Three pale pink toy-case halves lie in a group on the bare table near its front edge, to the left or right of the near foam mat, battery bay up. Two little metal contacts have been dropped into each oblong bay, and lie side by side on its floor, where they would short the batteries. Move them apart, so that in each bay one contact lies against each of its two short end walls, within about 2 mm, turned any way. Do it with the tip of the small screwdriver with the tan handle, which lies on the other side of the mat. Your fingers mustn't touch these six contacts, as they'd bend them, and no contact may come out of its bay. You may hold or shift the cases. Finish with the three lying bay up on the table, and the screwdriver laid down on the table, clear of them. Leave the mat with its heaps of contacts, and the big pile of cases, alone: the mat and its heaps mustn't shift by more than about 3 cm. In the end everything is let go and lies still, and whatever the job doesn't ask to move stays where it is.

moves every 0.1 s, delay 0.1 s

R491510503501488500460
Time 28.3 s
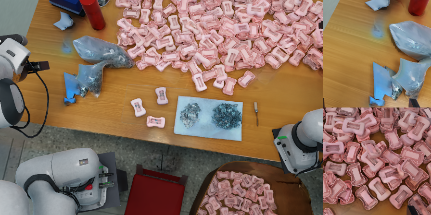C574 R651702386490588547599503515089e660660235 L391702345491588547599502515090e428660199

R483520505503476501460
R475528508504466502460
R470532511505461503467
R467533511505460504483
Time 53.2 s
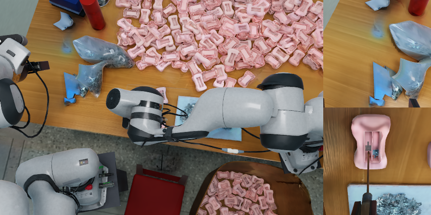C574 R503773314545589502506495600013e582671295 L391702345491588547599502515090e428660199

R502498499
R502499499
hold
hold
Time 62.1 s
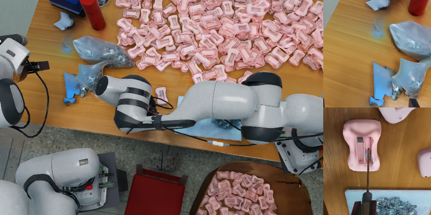C574 R496772319550587494511500599013e575687303 L391702345491588547599502515090e428660199

R499501499
R499501499
hold
hold
hold
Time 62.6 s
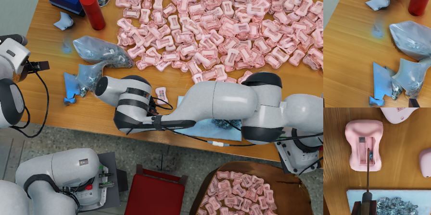C574 R496772319550587494511500599013e575687303 L391702345491588547599502515090e428660199

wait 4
R503499502499501499490
R506499503497503498490
R509498503496504497490
R511497503494505497490
R507498501494504498490
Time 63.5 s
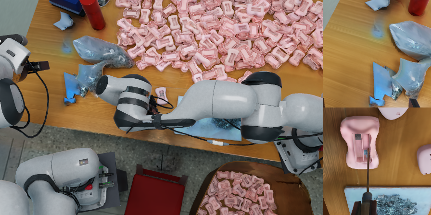C574 R498772320551586493513500599013e575687304 L391702345491588547599502515090e428660199

R504498498495503499490
R502498495496502500490
R500499493496502500490
R500499492496502500490
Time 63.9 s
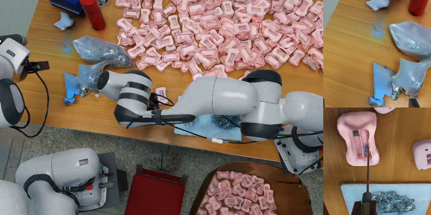C574 R499772322552585491515501599013e575687306 L391702345491588547599502515090e428660199

R500499493496502500490
R500499495497502500490
R500499497
hold
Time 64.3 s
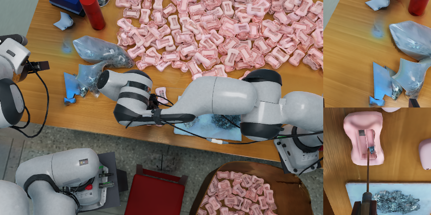C574 R499771320552584488516504599013e575687306 L391702345491588547599502515090e428660199

hold
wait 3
R500497502
R501493503
R501490503500500501490
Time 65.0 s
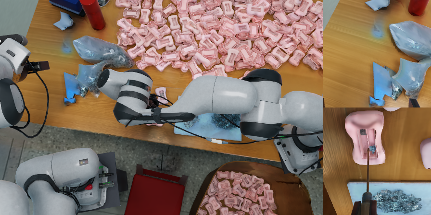C574 R499771320552584487517505599013e575687306 L391702345491588547599502515090e428660199

R502488503
R502481501
R503474500
R499467501501509500490
